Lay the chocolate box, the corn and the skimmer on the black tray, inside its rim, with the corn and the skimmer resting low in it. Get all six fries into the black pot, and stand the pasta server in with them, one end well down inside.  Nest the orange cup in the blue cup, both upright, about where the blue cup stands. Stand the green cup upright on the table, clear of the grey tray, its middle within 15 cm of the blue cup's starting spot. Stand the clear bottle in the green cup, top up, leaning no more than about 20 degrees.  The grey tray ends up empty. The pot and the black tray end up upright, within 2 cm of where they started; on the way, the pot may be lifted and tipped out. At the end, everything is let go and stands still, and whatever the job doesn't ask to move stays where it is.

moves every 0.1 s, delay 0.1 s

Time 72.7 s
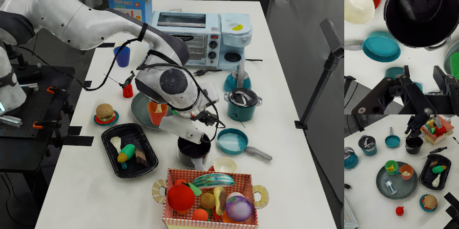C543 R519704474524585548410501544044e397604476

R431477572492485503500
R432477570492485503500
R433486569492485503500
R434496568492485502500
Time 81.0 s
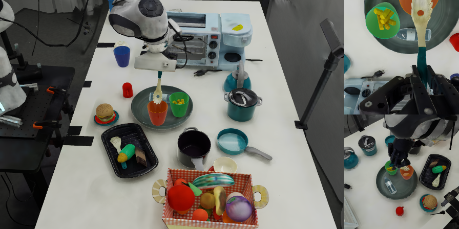C543 R487692520505591542401500512019e379575497

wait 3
R509494489500505500490
R518488478500510500490
R536489457499519501490
R549491441499526501490
R559497431499530502490
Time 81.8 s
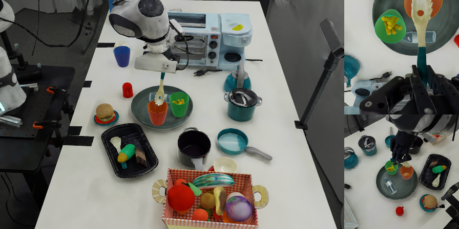C543 R495688508513591540404501529019e381577494

R564503428498532502490
R567506427497533503490
R569508428497533503490
R571508430496533502490
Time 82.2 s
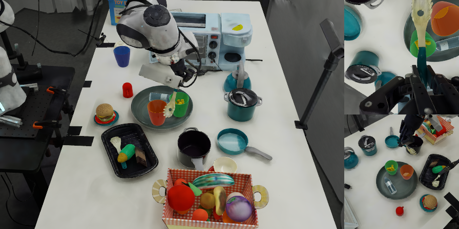C543 R511687486523591535419498558019e388585489

R571508430496532502490
R565512436496529502490
R559515443496526502490
R542527461496518502490
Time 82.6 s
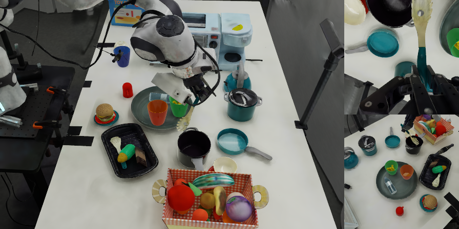C543 R525688469530591527436498577019e396594486

R528537475496511502490
R517544487496506502490
R512547490496504501490
R509547491496503500490
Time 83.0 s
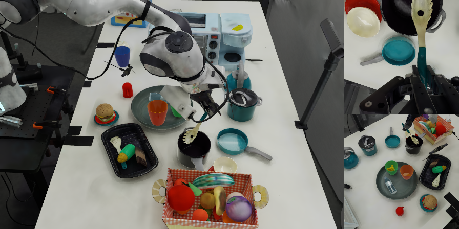C543 R530701464531592525442496582019e402604483

R507546492495503500490
R507541492495502500490
R506536493495501500490
R507524494495500499490
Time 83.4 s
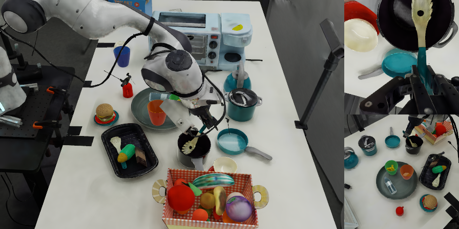C543 R529712464530592525444496583019e404608482

R508513494495500499490
R509506495495500499490
R509502495495500499490
R508502495495500499521
